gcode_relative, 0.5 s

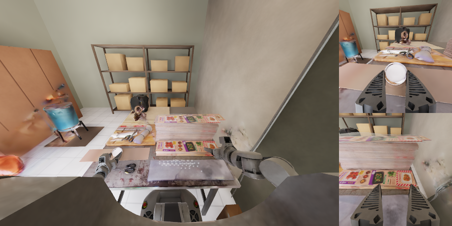R 246 -298 166, 77 -1 -64, -1 -100 0, 99. L 319 466 29, 93 14 -35, 15 -99 0, 76. Base. Camera -236 23 718, 88 -2 -47, -1 -100 1

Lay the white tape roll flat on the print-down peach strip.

T1 G91 G1 X0.0 Y0.0 Z0.0 A0.0 B0.0 C0.0 S100.0
T2 G91 G1 X2.6 Y-2.3 Z-8.5 A0.0 B-0.3 C-0.4 S71.4
